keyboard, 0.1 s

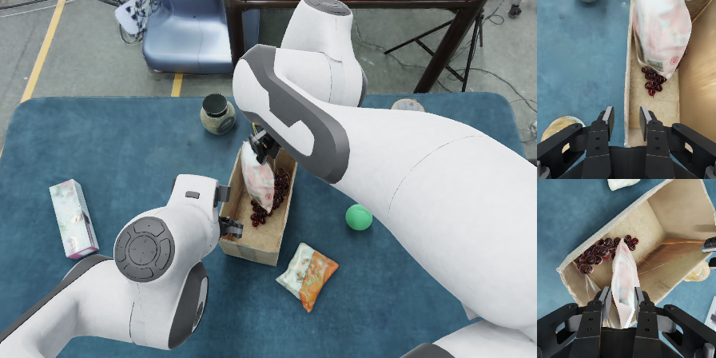R -2 669 341, -25 94 -22, -73 -33 -60, 27. L -105 695 201, 10 92 37, 98 -4 -18, 30. Camera 867, 0 92 39, 100 0 0

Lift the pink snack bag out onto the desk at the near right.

R> a1 f3 s1 L> f2 w1
